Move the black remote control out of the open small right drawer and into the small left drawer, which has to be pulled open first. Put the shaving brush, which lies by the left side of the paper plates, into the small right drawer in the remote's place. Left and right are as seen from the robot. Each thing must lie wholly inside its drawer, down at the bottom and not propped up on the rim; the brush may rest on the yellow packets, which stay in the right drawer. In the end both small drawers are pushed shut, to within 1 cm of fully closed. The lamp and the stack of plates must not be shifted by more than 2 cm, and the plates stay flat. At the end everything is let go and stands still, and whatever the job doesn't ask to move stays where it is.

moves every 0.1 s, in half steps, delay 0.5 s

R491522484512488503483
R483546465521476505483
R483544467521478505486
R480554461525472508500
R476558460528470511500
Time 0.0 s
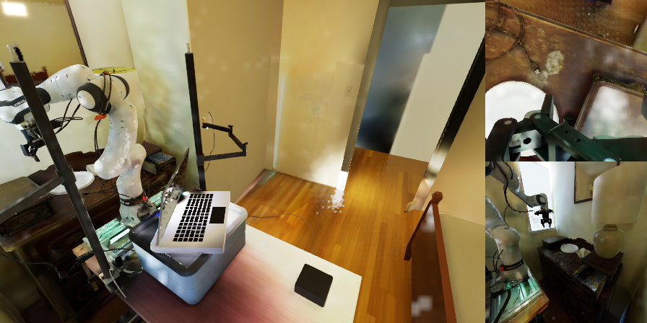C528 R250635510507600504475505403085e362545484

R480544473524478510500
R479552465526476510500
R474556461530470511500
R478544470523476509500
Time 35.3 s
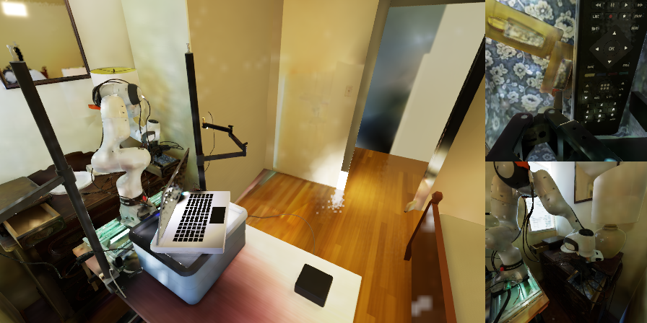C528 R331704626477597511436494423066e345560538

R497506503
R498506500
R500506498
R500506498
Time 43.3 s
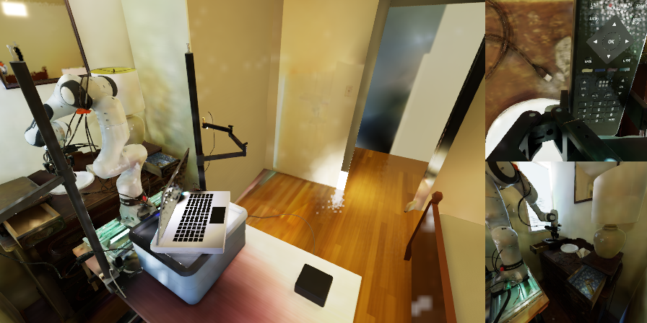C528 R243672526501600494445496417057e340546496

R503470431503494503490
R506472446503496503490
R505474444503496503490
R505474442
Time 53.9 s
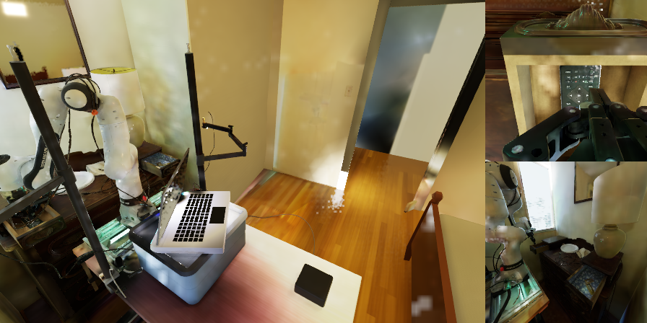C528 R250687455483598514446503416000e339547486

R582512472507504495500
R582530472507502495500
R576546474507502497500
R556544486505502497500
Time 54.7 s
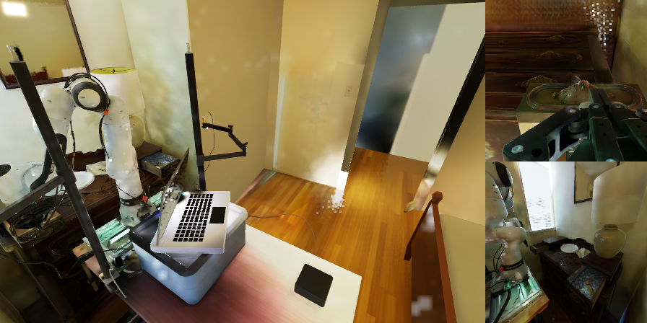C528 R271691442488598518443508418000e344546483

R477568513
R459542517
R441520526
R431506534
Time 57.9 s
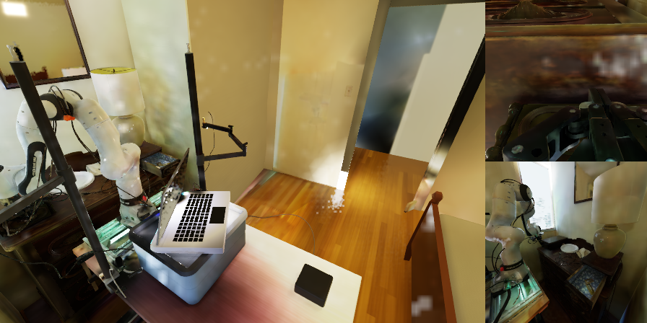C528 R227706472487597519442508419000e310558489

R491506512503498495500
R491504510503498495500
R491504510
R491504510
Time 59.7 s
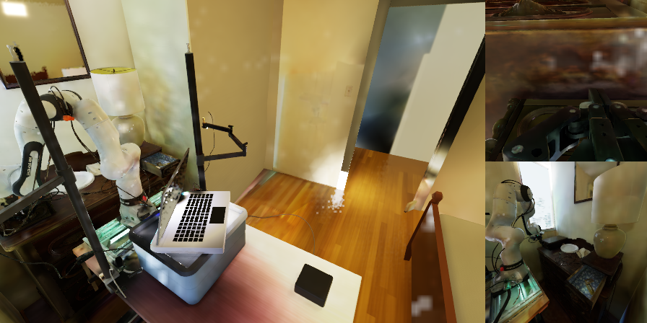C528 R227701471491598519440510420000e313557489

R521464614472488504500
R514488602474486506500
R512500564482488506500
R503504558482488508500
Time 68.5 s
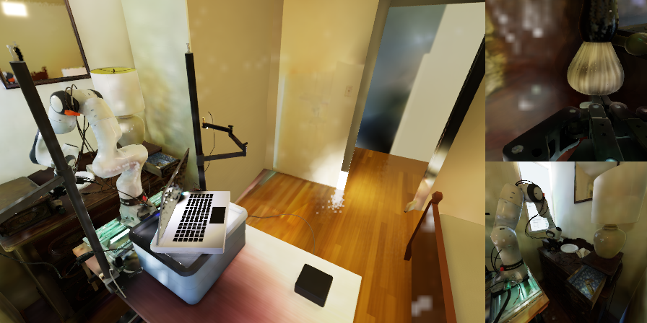C528 R225709516465586464450450429000e311562515

R527494500510498500500
R526494502508498500500
R524494501508496500500
R524494501508496500500
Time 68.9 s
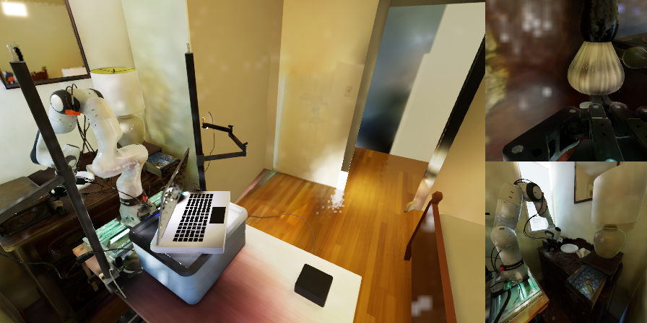C528 R227709514465586464450450429000e311561514

R522494503508498500500
R515494505506500499500
R509494506
R503496505
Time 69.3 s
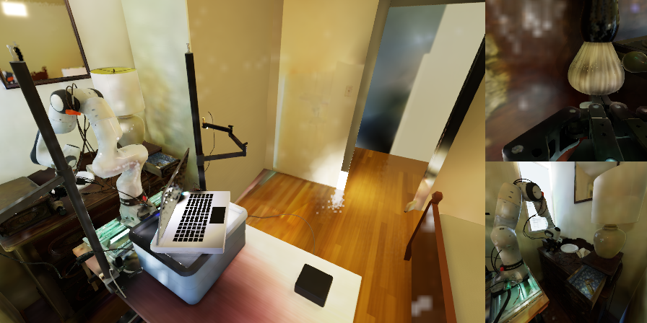C528 R228709514465587464451450429000e312560514

R499500504
R497502503
R495504503
R496504501
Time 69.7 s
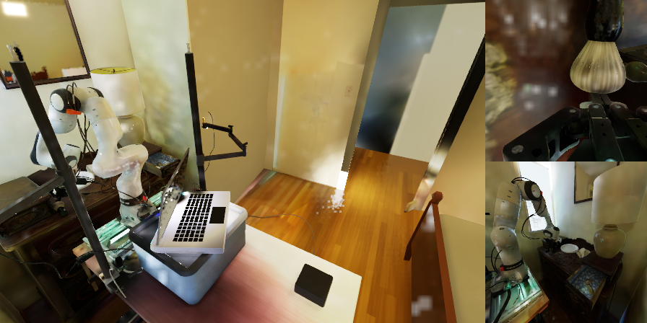C528 R231708514466588467451453427000e313559513

R496504501
R496504501
R496504501
R496504501
R496504501
R496504501
R496504501
R496504501
R496504499
R496502499
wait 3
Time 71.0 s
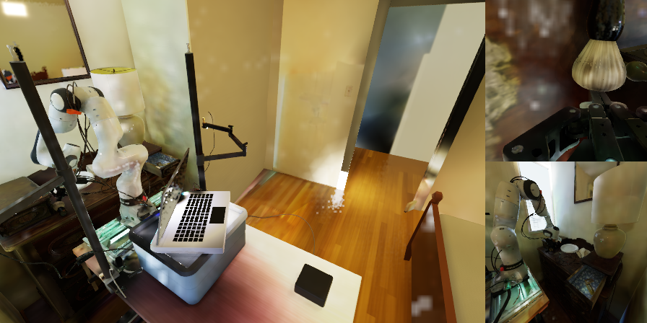C528 R231708514465588467451453426000e314559512

hold
hold
hold
R513470513
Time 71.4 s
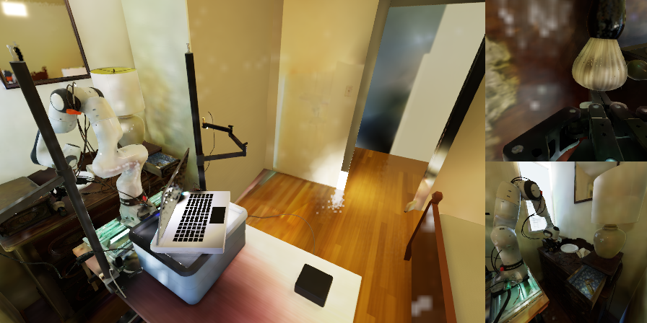C528 R231708514465588467451453427000e314559513

R523438526
R549430511509496498540
R576428489517496498540
R596440466519494496540
R603452445530502493540
R600462439537508490532
R582472445533510491523
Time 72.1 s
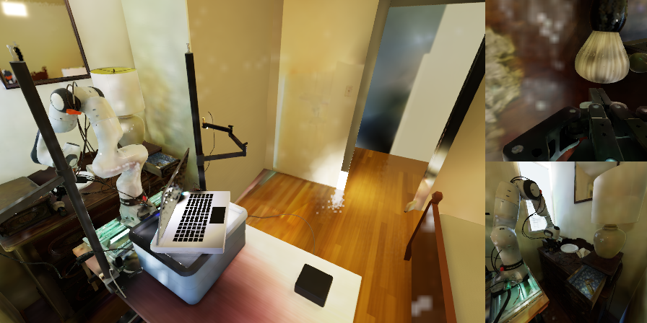C528 R230705518465588469450455426003e316557510

R565480447535512491513
R551488458532514493500
R541494464528516496500
R535496473521512497500
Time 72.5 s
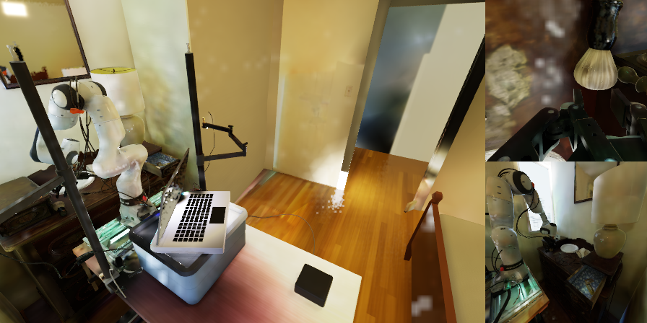C528 R240699513468592479448465422041e325551502

R530500478513510495500
R527500492515510495500
R522500495517512496500e513498525
R518502492519514496500e508498520
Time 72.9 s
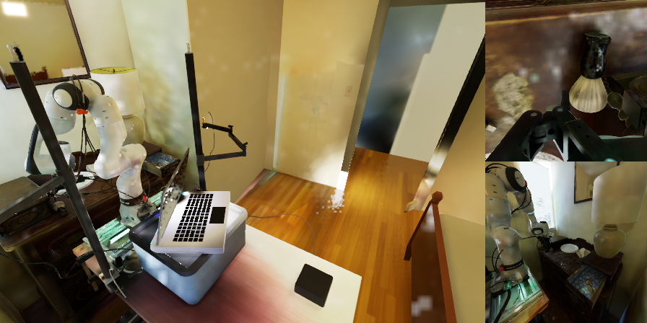C528 R245697506471595494443477421055e329549495

R519504490519514496500e503500513
R518506492522516495500e499500504
R515510497524516493500
R509512504526518494500
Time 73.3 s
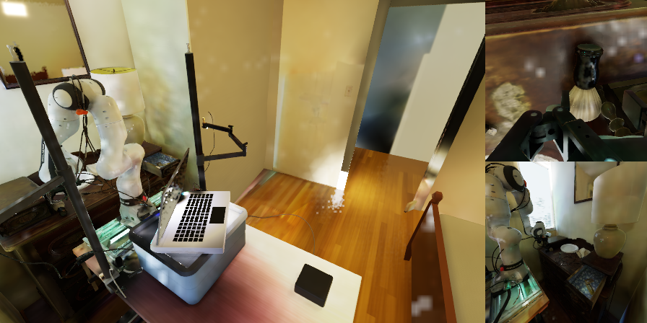C528 R246697501472596501440483422055e330549495

R502510509522514495500
R497506512515510497500
R499506514511504498500
R502506519507502497500
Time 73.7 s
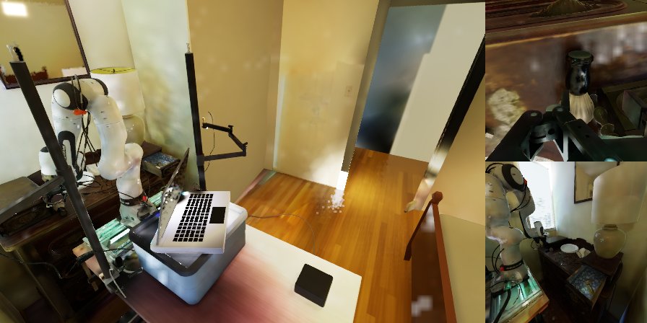C528 R247698497473596505437487423055e330549497

R504506519507502495500
R504506517507500495500
R504504511505500497500
R503504505
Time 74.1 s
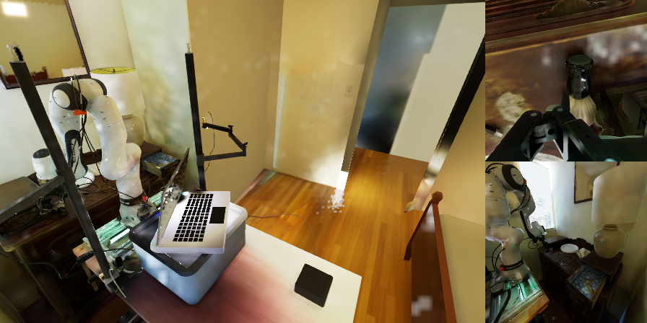C528 R247698496474596513433492426055e330549496

hold
hold
hold
hold
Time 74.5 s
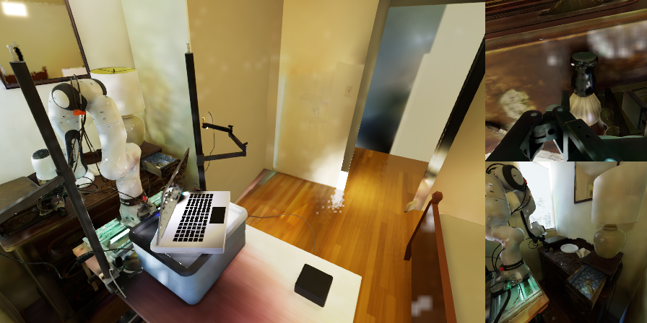C528 R247698498475596516432494427055e330549496

hold
R497518503500498500500
R492538508
R489552512498496500500
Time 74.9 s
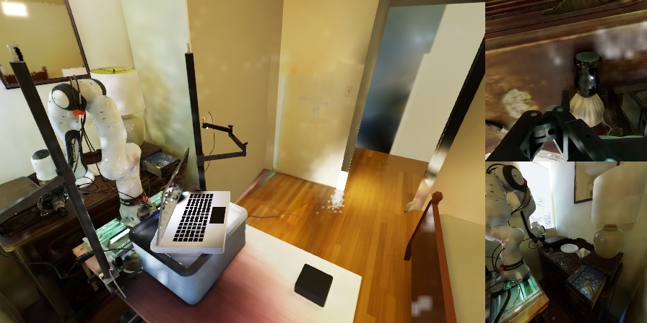C528 R247699498475596516433495426055e329549496

R485558511
R483554504492496498500
R484548496492498498500
R485538493492498500500
R488530491492498500500
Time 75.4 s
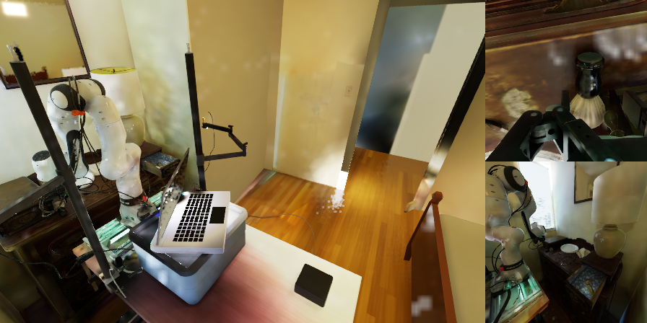C528 R247701499475595518434496425055e327550496

R490522490492498500500
R492518490494500501500
R492518490493500503500
R494518490493500503500
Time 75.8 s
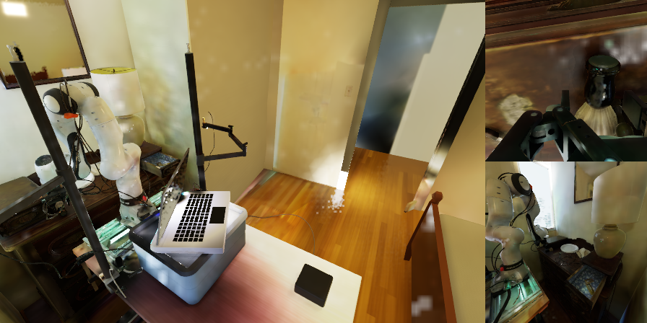C528 R246709502476595518435498424055e318554497

R494514490491500502500
R496510489492500500500
R499506487492500500500
R499502487492500500500
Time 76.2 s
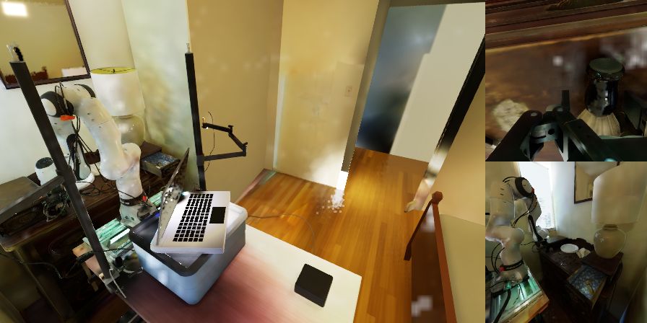C528 R245712502476595518435498424055e313556497

R501500488492500500500
R501500488492500500500
R500500490494500501500
R501500494
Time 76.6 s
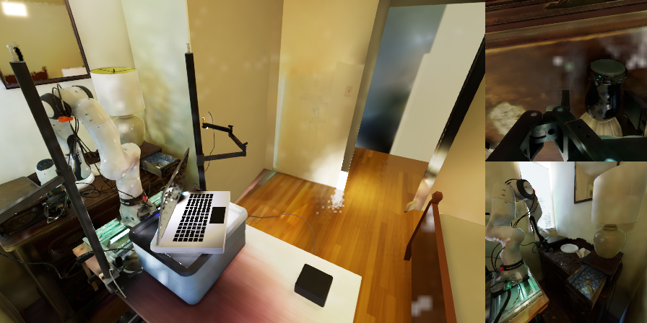C528 R244714502476595518435498424055e311558497

R501500496
hold
hold
hold
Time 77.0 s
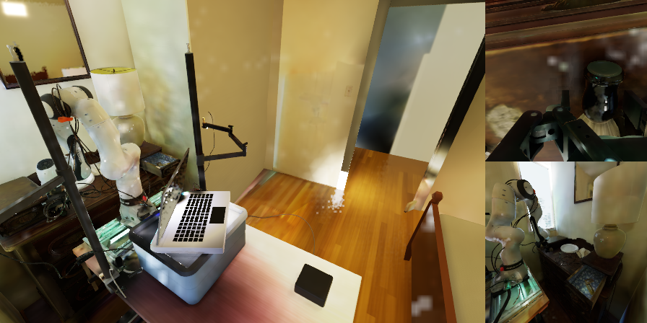C528 R244713501476596515435496424055e311558497

R500500500500500500460
R500500500500500500460
R500500500500500500460
R500500500500500500460
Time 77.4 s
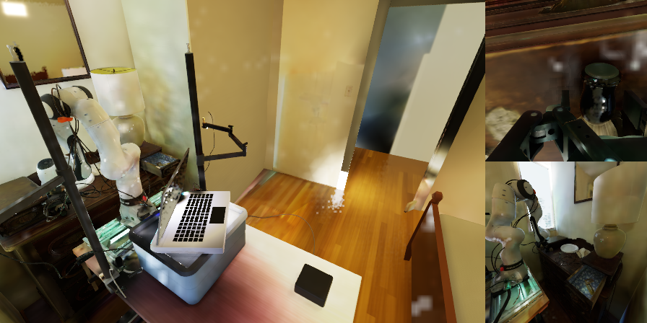C528 R244713501476596514435495424055e311558497

R502500500500500500465
R500500500500500500465
R500500500500500500465
hold
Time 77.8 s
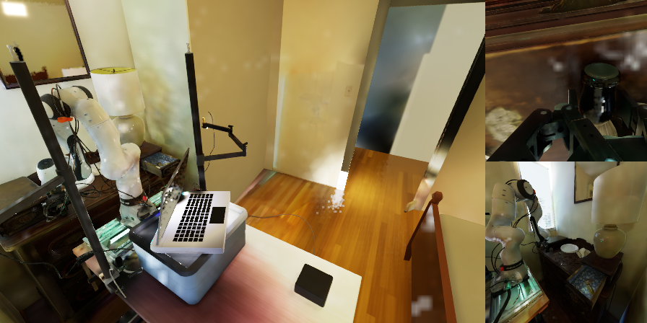C528 R244713501476596514435495424036e311558497

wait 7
R516482512
R530464521
R535444555501498496490
R536424584502498492490
R530418601504496491490
R529420609505496487490e608452522
R531428606507494485490
